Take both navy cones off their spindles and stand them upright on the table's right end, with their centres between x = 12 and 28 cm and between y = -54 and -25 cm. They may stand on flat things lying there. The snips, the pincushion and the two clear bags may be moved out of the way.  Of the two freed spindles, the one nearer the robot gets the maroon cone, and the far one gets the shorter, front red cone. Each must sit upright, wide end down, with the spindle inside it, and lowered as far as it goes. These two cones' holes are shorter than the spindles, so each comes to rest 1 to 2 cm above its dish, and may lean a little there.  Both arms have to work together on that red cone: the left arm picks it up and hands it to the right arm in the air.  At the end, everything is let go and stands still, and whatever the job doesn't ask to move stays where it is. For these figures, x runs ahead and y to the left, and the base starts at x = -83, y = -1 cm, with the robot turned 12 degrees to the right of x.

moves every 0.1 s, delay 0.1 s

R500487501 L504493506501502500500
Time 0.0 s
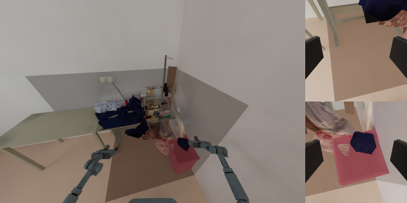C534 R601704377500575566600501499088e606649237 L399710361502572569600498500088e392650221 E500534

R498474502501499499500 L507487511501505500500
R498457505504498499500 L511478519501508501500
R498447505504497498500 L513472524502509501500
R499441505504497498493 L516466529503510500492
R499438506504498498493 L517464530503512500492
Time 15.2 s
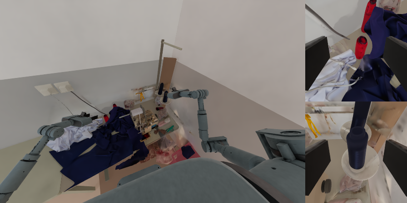C545 R547631413471558576591493540068e598646298 L377667365515563576598499481070e364639220 E481545

R493526521
R492521522
R492515518
R494511515
R497506508500500500460
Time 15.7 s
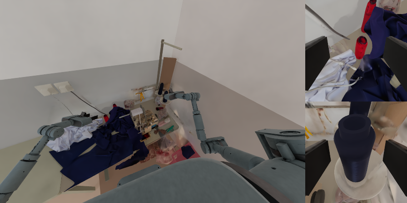C545 R543642423470558576591494540068e597646297 L377667365515563576598499481070e364639220 E481545

R499501502500500500460
R500500500500500500460
R500500500500500500460
R500500500500500500460
R500500500500500500460
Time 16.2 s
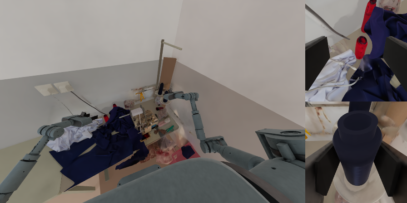C545 R543643424471558576591494540043e596645298 L377667365515563576598499481070e364639220 E481545

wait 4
R499485501
R498471501
R496455502
R496446502
R497447502
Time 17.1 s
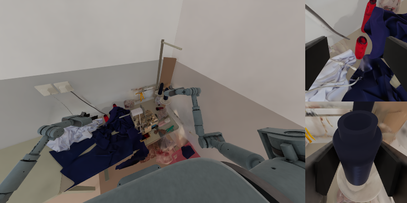C545 R542627423471559575591494541043e594642305 L377667365515563576598499481070e364639220 E481545

R498452501
R505469491
R512482483
R521500469500501500490
R530509459
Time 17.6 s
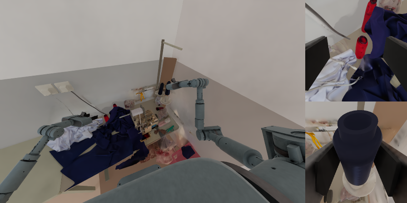C545 R546613416470558576591494540043e595639308 L377667365515563576598499481070e364639220 E481545

R533526456500502500490
R533536457
R528550464499502499490
R523558473
R520564476
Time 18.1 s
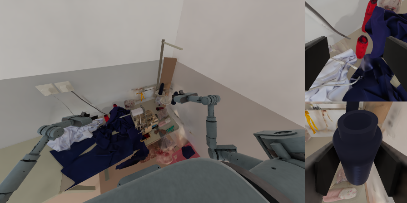C545 R561633397473557577593494537043e609649281 L377667365515563576598499481070e364639220 E481545

R519565477499501500490
R517567481
R515568484
R512569491
R509569497498501500490
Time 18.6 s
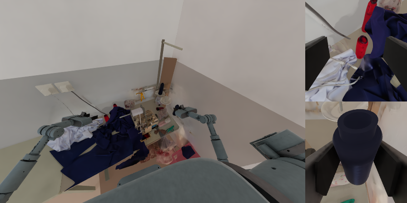C545 R570666390474557578593493536043e619651253 L377667365515563576598500480070e364639220 E481545

R506564499
R504559500
R502549499
R501539499
R500528499
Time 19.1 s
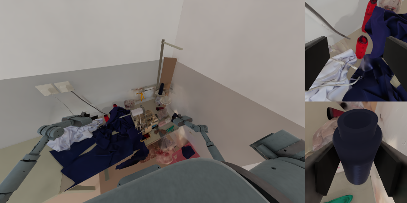C545 R572695390475558577593494535043e620650246 L377667365515563576598500481070e364639220 E481545

R500519499
R500509500
R500502500
hold
hold
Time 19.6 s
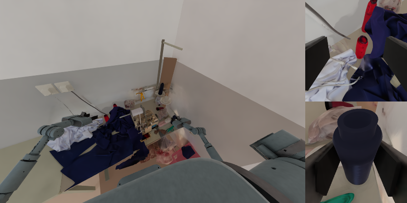C545 R572700390475558577593494535043e620650246 L377667365515563576598500481070e364639220 E481545

R500500500500500500518
R500500500500500500518
R500500500500500500513
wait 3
R503492490
R506485479
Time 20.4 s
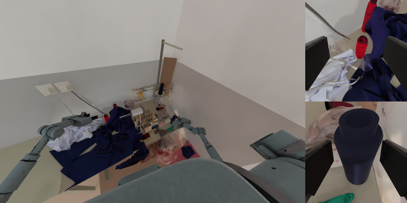C545 R571698389474558577593494536060e621650244 L377667365515563576598499481070e364639220 E481545

R508477477500500500506
R507472479500500500506
R501460493499500501500
R496453504
R493442513499500502500
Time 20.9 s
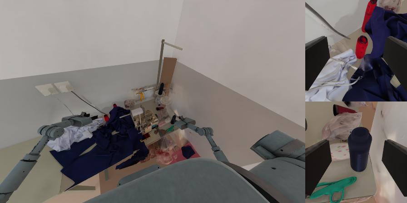C545 R573681381474560576593495536066e623648242 L377667365515563576598500480070e364639221 E481545

R491439514499499503500
R490436519500499503500
R489438522499500502500
R486439527499500502500
R483440530499499503500
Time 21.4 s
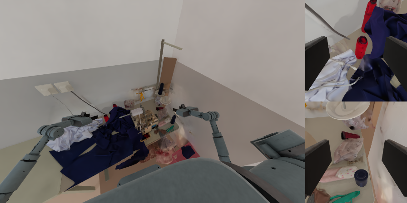C545 R567650390470562573593501537066e618649266 L377667365515563576598500481070e364639221 E481545

R481444534498499503500 L502508503500502499494
R480448538498499503500 L503516506500504499494
R476456545499499504500 L504524508500506500495
R473464550498499504500 L505528510500508500500
R472477551498499503500 L504526510499507500500
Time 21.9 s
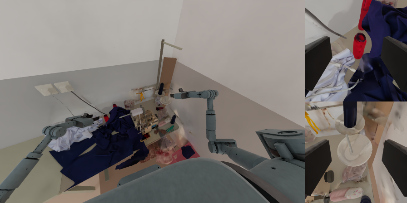C545 R556627411465563569592508539066e606642301 L379676368523563574596499471063e362638223 E481545

R473485552498499502500 L503522509499506500500
R476492545498499502500 L504517507500505500495
R479492539 L503513506500504500495
R484497528499500501500 L501507503
R488497520499500501500
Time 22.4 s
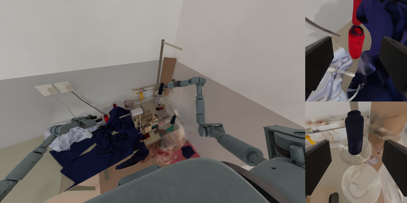C545 R545623433463564567591512539066e595633318 L380685371529564572593499464059e361635227 E481545

R494497511
R498499503
hold
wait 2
R496508507502500501500 L503507508
R491517514504500501500 L507513516
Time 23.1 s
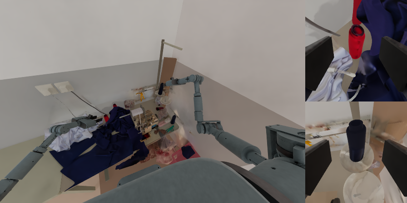C545 R542622438462562569591513539066e592631321 L380686373528564572593499464059e362634230 E481545

R488524518503500500500 L510516521500500500495
R487525520502500500500 L510518524500500500495
R487523521 L510519523
R487520521 L509517521
R489515518 L508514517
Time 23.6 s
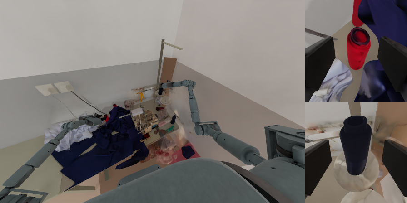C545 R536635449462560570591512539066e589632320 L385696384528564572593500464055e367633240 E481545

R492512514 L506510514
R496507507500500500460 L503505508500500499460
R499502501500500500460 L502501503500500499460
R500500500500500500460 L500500500500500500462
R500500500500500500460 L500500500500500500463
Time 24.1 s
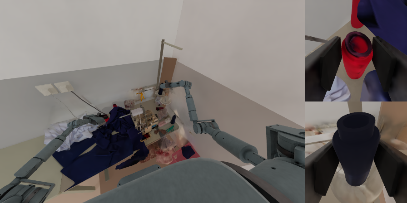C545 R534638452462560570591512539044e587630321 L387699387529564572593499464038e370631245 E481545

R500500500500500500460 L500500500500500500463
R500500500500500500460 L500500500500500500463
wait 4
R501487502 L500489500
R502473504 L500477500
R503459506 L500465500
